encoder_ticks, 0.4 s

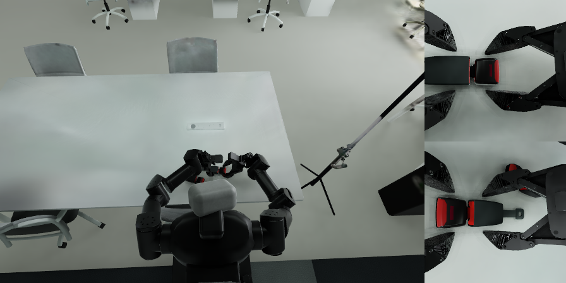R joints -35 -28 41 -69 3 14 63, 502 -97 16, 9 64 -76, 99 -12 1, 65. L joints -52 12 -65 -66 -15 32 -62, 511 -35 22, 5 -37 -93, -98 15 -11, 65. Camera -143 5 1428, 53 -2 -85, -4 -100 0
1650,1732,2510,1259,2083,2213,2768,65,1458,2185,1304,1292,1881,2416,1342,65

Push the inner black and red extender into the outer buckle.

1650,1734,2510,1260,2083,2213,2768,66,1459,2186,1300,1295,1873,2422,1341,66
